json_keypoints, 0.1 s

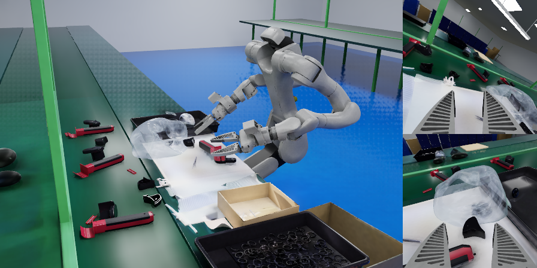R 297 -219 91, 76 -18 -63, -31 -95 -10, 102. L 366 189 156, 84 -46 -29, -27 -82 51, 61. Camera 982 1678 803, -33 -88 -34, -94 35 0
{"right": {"points": [206.0, -197.2, 166.5, 316.0, -161.1, 97.7, 278.2, -276.5, 85.1]}, "left": {"points": [266.0, 244.5, 190.9, 355.5, 156.1, 176.2, 377.3, 222.1, 134.8]}}

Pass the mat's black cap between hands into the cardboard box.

{"right": {"points": [208.4, -196.7, 163.1, 318.9, -164.8, 92.4, 275.2, -279.9, 80.5]}, "left": {"points": [265.9, 244.4, 190.9, 355.3, 155.7, 176.5, 377.4, 222.5, 134.6]}}
